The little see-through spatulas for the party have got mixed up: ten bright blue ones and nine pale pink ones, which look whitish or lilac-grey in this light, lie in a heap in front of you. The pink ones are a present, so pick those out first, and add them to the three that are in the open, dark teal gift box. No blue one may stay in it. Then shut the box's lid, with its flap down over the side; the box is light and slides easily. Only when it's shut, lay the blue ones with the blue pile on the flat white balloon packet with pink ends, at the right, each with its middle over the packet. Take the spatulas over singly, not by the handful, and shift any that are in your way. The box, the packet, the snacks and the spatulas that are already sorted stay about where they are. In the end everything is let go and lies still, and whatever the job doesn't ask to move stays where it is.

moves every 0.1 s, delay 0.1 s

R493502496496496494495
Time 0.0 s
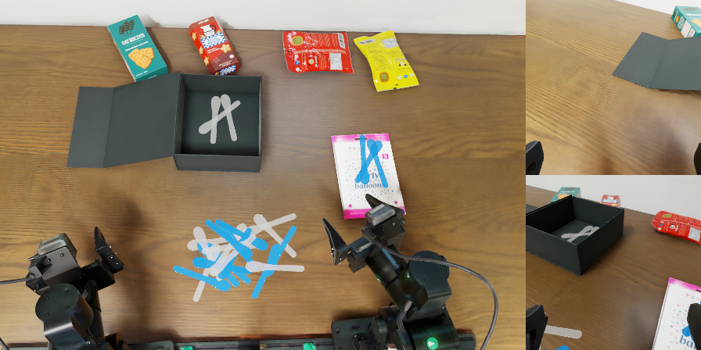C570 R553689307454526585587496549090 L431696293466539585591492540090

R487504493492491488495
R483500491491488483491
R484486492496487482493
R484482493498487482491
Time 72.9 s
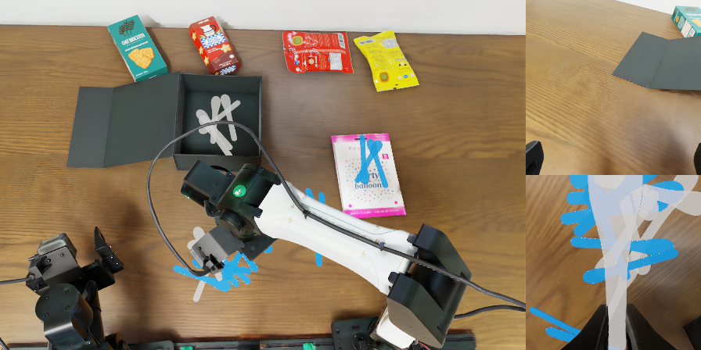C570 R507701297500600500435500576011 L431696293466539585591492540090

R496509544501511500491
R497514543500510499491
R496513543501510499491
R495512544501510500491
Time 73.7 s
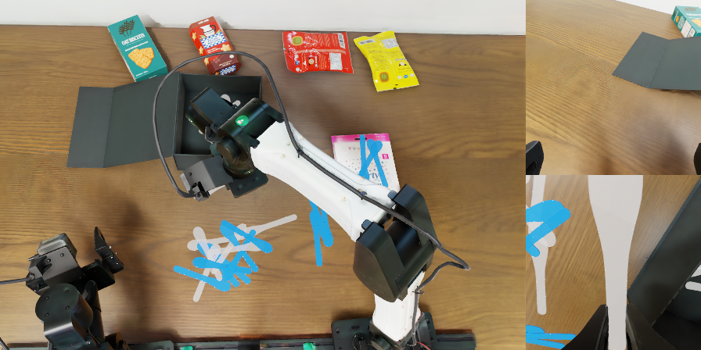C570 R502699325492599507454490588011 L431696293466539585591492540090

R498515544500511499491
R498516543500511499491
R498516544500511500491
R498520544500513500491
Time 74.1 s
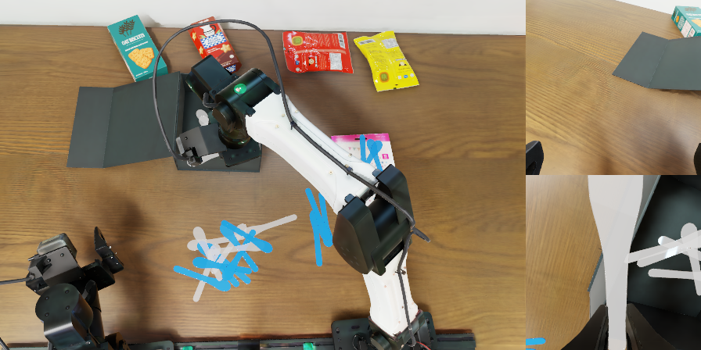C570 R499698340490599511465486592011 L431696293466539585591492540090

R498523544500514500491
R500535535496514498491
R502545528493514495491
R504553516491512494491
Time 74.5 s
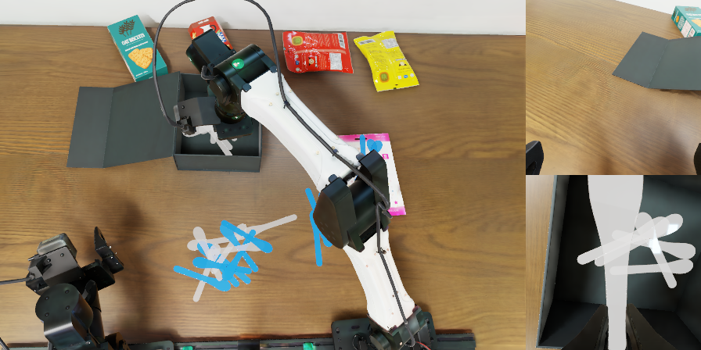C570 R497701353489598514477484596011 L431696293466539585591492540090

R504552509492510494491
R506546503493508495491
R505533503495506496491
R506531501495505496491
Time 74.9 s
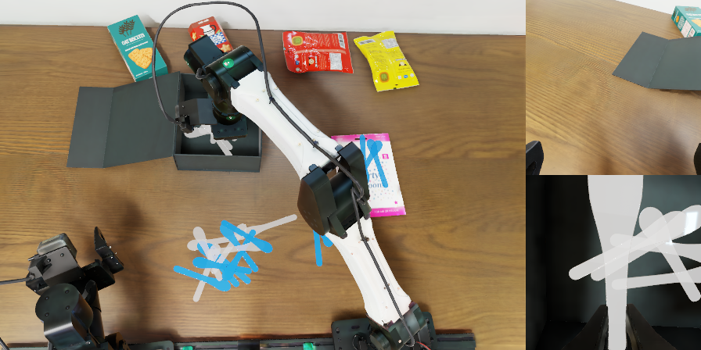C570 R497711355494599508485491598011 L431696293466539585591492540090

R506533502495504496491
R506534501494504495491
R506533501495503495491
R506531501495503496491
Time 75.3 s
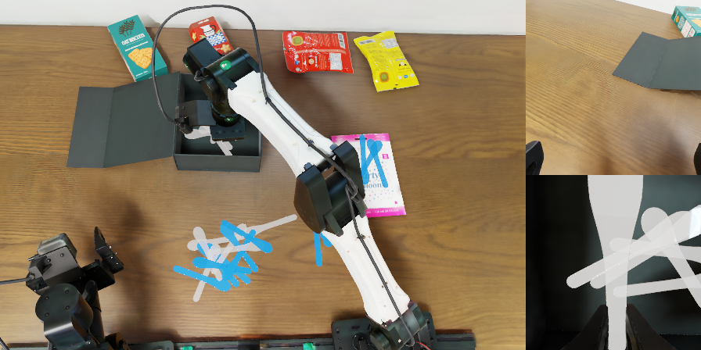C570 R497715355495600506488493599011 L431696293466539585591492540090

R507530501495503496491
R506529501496503496491
R507528501496502496491
R507527500496502497491
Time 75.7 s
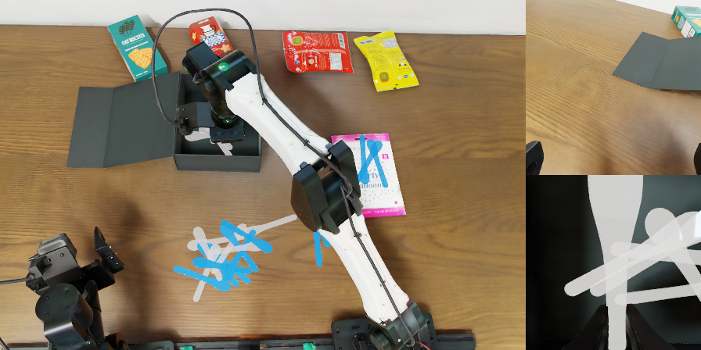C570 R496718355496600505489495599011 L431696293466539585591492540090

R507526500496501497518
R508525500496501496518
R508525499496501496514
R507525500496501496500
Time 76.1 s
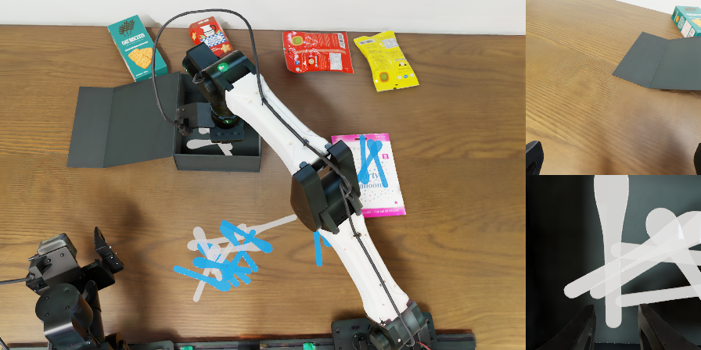C570 R496718355496600505490495599027 L431696293466539585591492540090

R507524500496501497500
R507524500497501497500
R507520499497501497500
R506514498497501497500
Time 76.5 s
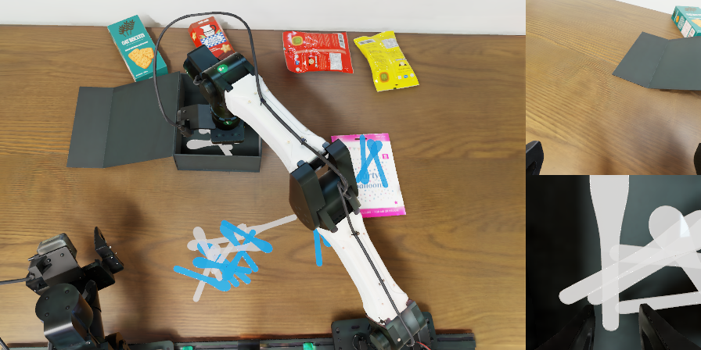C570 R497721356497600503490496599028 L431696293466539585591492540090

R504510497498500498500
R502506499
R502500499
R501497501
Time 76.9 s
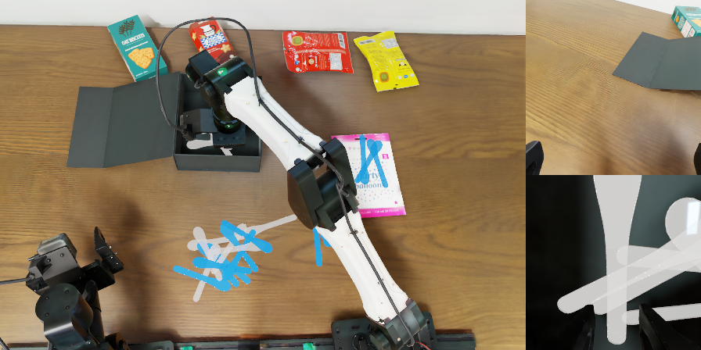C570 R498725355499600501490499600028 L431696293466539585591492540090

R500496501
R500495501
R500496501
R500496501
R499494501
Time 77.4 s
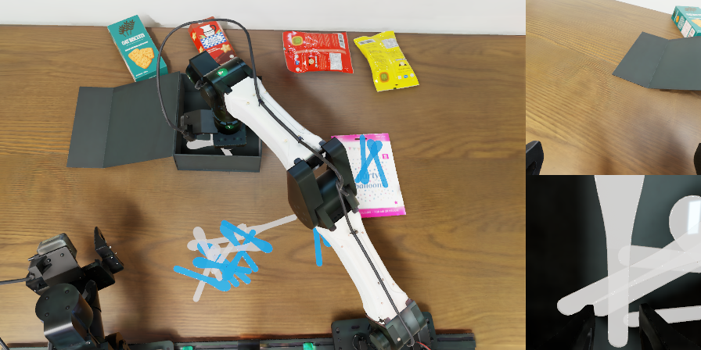C570 R499726355500600500491500600028 L431696293466539585591492540090

R499494501
R499494502
R499494501
R499494502
R499494501
R499494501
R499495501
R500496501
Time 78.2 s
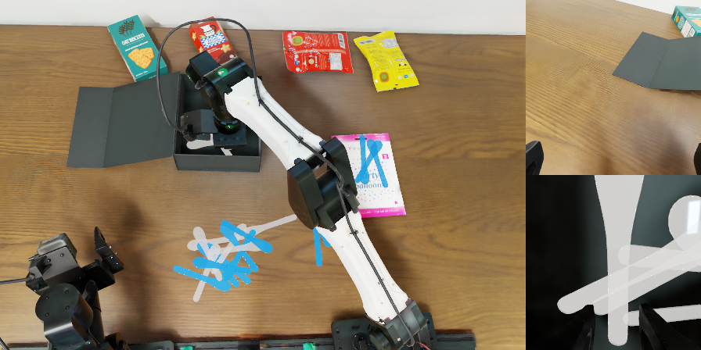C570 R499725355499600501491499600028 L431696293466539585591492540090

hold
hold
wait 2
R500477500503503503500
R499453500507506505500
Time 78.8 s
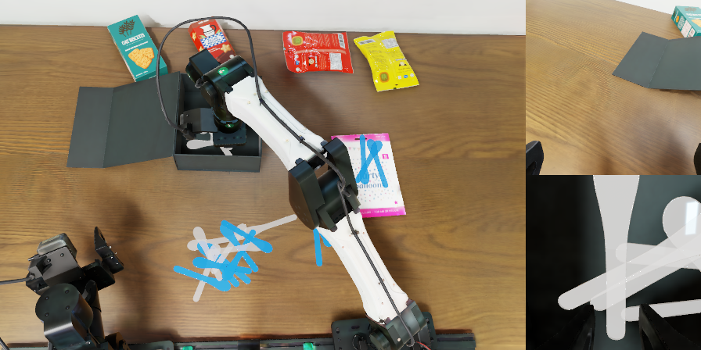C570 R499724355499600501491499600028 L431696293466539585591492540090

R499435500510508508500
R498430499511509509500
R500448487506511506500
R502469476501512502500
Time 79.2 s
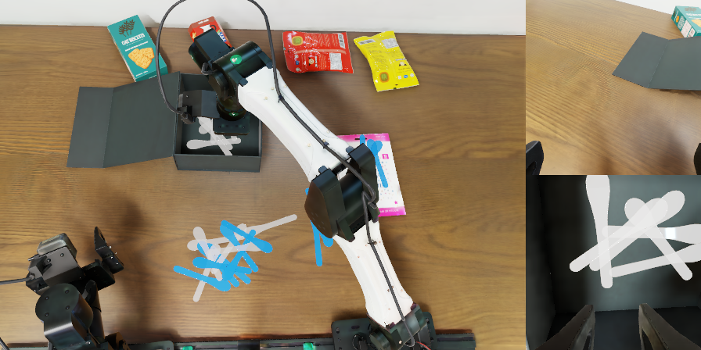C570 R498703355490599513498487599028 L431696293466539585591492540090

R504491465495513498500
R501500457492513496500
R500504452491512495500
R501503452491512495500
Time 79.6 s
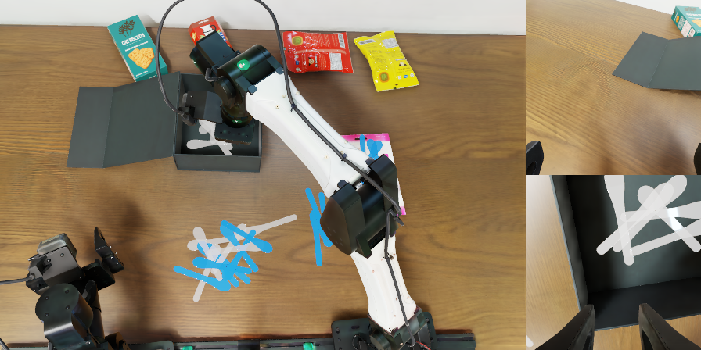C570 R501696346492599511511489599028 L431696293466539585591492540090

R502503454492513495500
R502504454492513496500
R502508454492513496500
R503510454492513496500
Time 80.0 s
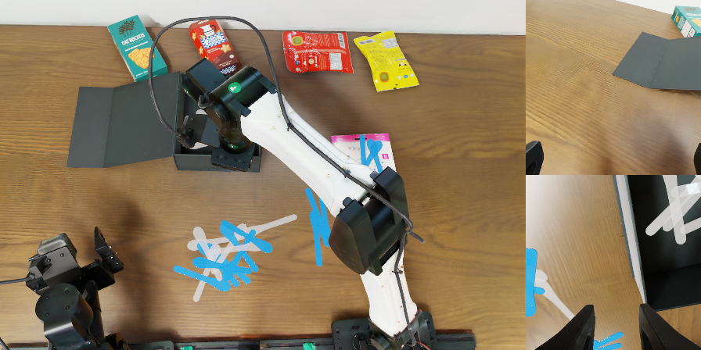C570 R502696331498600504522496597028 L431696293466539585591492540090

R502515455495513497500
R501518455497513499500
R500522457498514500500
R501524458497514499500
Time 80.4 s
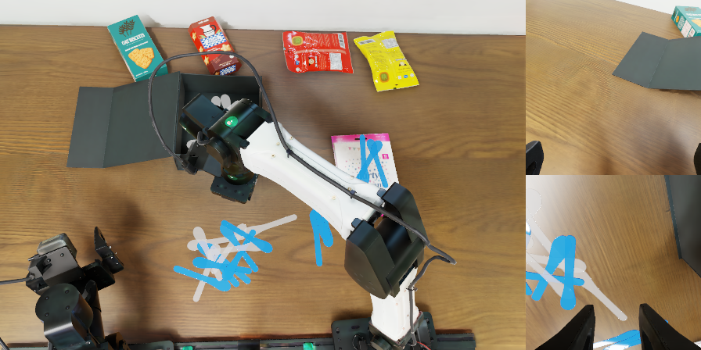C570 R504700318501600501533499594028 L431696293466539585591492540090

R501518471497511499500
R500520475497509499500
R499520478498508500500
R499521476498507499500
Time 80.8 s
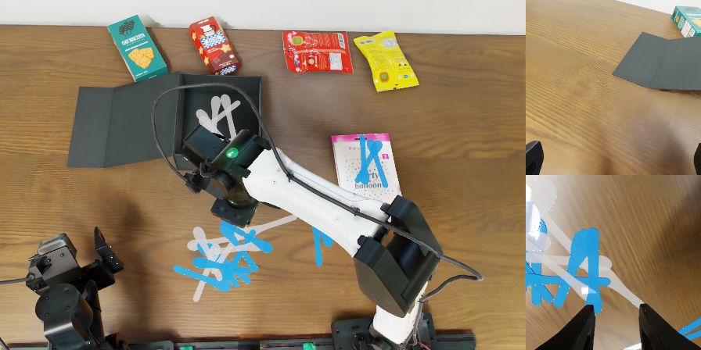C570 R506706309501600501544499590028 L431696293466539585591492540090

R499515481498504499500
R500514487498503500500
R501514490
R502515490
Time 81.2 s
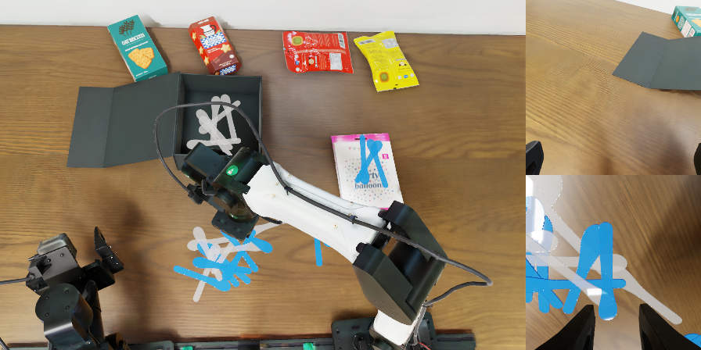C570 R506710305501600501548499588028 L431696293466539585591492540090

R502514490
R501513491
R500512491
R500512491
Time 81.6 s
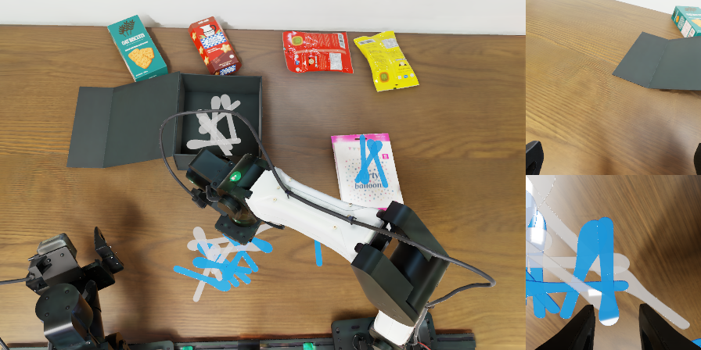C570 R508714304501600501549499587028 L431696293466539585591492540090

R500512491
R500509492
R499506492
R498504493
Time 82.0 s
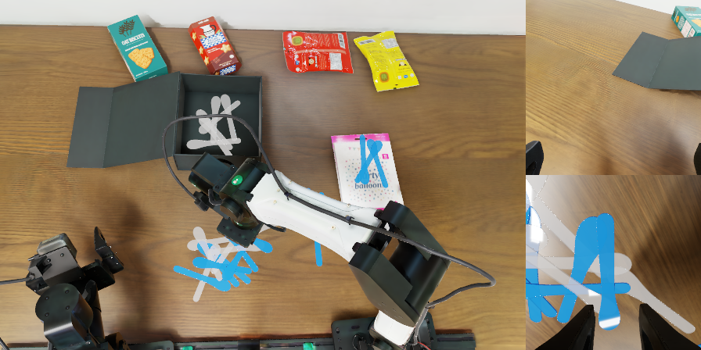C570 R508716304501600501549499587028 L431696293466539585591492540090

R497504494
R497504494
R497505494
R497505494
R498504495
R500504496
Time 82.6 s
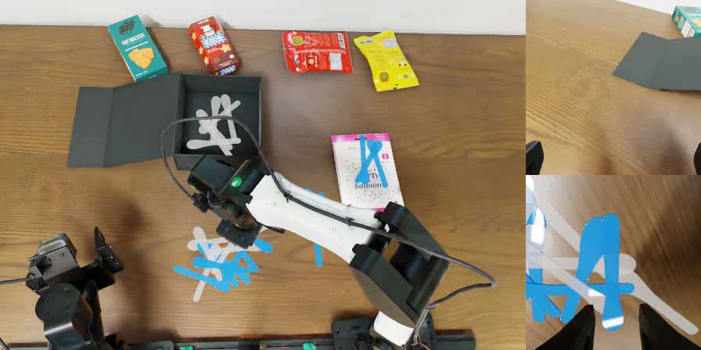C570 R508716303501600500548499588028 L431696293466539585591492540090

R500504498
R501504499
R500503499
R501503499
R501503500
R501503500
R501503500
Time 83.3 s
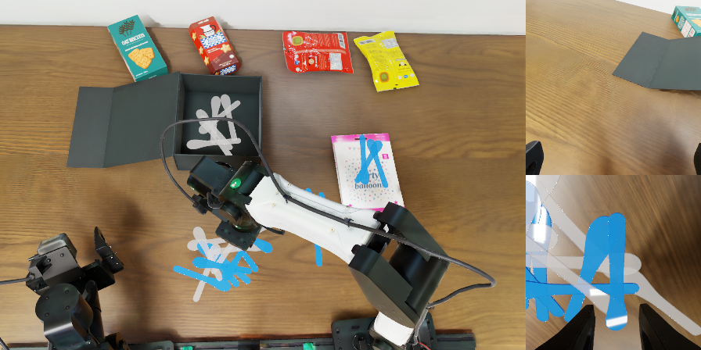C570 R508716302501600499548500588028 L431696293466539585591492540090

hold
hold
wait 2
R499511501
R498521502
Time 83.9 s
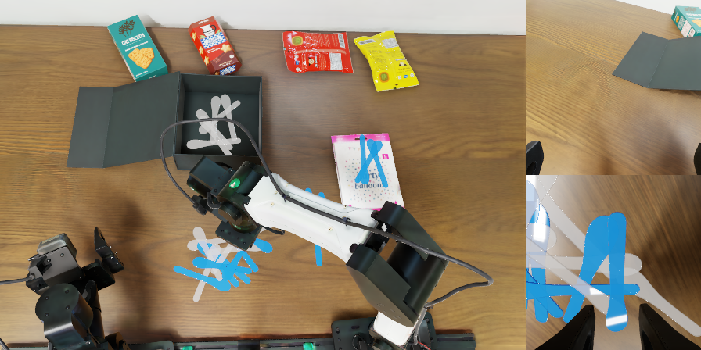C570 R507717302501600499548500588028 L431696293466539585591492540090

R501528500
R503527499
R502519499
R501513500
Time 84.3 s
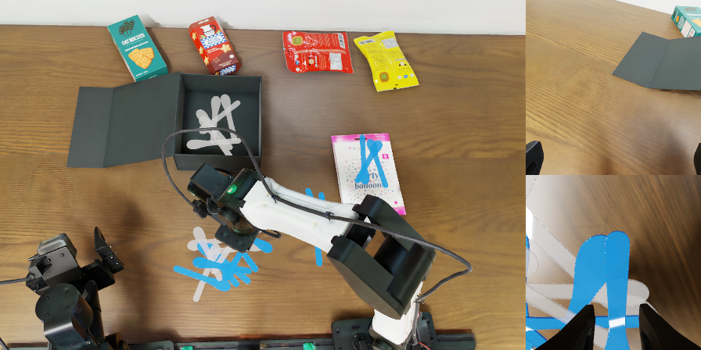C570 R507726303501600499548500588028 L431696293466539585591492540090

R501508500
R502508500
R502508500
R502508499
R502508499
R502508499
R502508499499500499472
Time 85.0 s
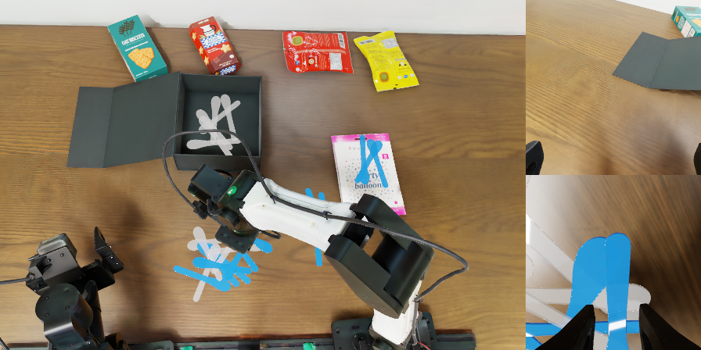C570 R507727303501600499548500588028 L431696293466539585591492540090

R502508500499500499472
R505508504502500497490
R505508504502500497490
R503497505502500497490
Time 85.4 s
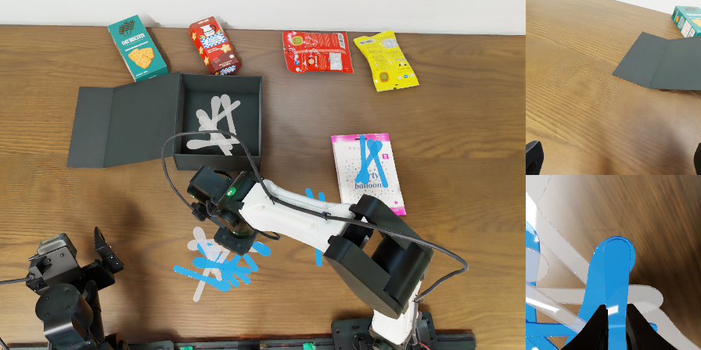C570 R506727301499600497548503588011 L431696293466539585591492540090

R502486507502500497490
R501472508502500498490
R497460510503500500490
R491450514506500503490
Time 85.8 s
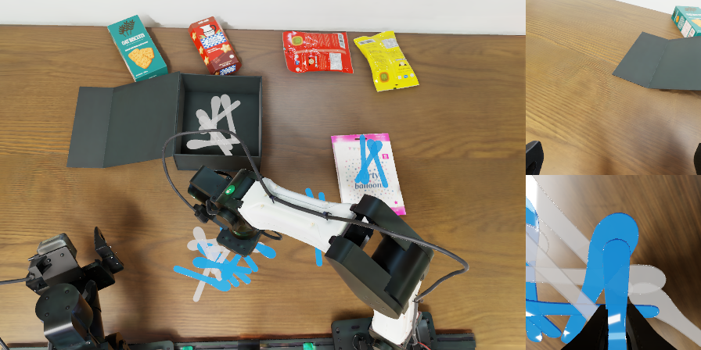C570 R509725299504600493548504588011 L431696293466539585591492540090

R490444515507500505490
R490454515508500506490
R490467515508500506490
R494478512506500504490
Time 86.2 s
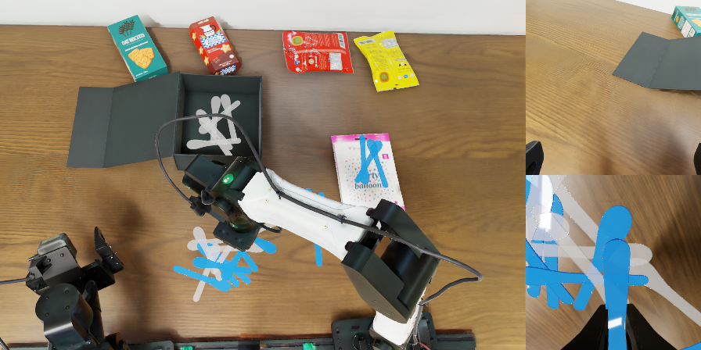C570 R507715300504600494548503588011 L431696293466539585591492540090

R496481511506500503490
R495481511506500504490
R495481511506500504490
R496483509505500503490
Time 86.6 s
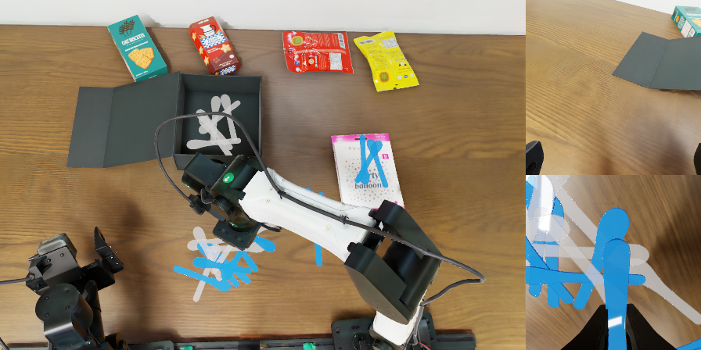C570 R507713301504600495548503588011 L431696293466539585591492540090

R497488506503500502490
R499495503
hold
hold
